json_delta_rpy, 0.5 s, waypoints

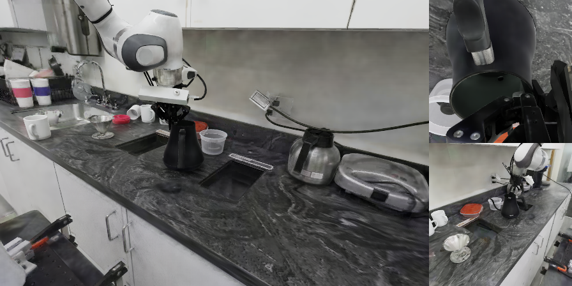R 539 36 141, 24 17 -96, -48 88 4, 6. Camera 16 -470 380, 79 49 -38, 55 -83 7

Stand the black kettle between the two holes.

{"arm": {"position": {"x": 0.4, "y": 7.9, "z": -1.5}, "rotation": {"roll": 0.9, "pitch": -0.6, "yaw": -0.3}, "grip": 0.00}}
